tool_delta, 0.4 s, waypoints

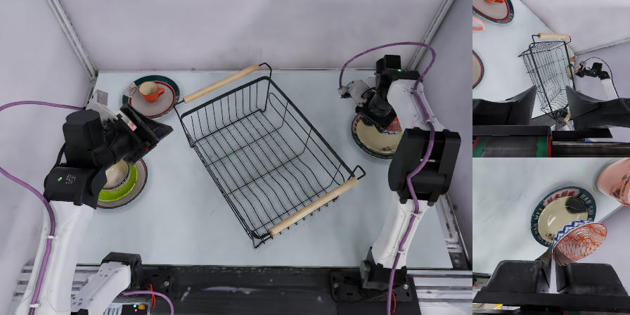R 405 853 600, 8 96 26, 66 -25 71, 5. L -194 657 448, 38 43 82, 67 -74 8, 65. Camera 958, -2 86 51, 100 2 0

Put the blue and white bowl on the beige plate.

R501491537497501501495 L500499500499500500501
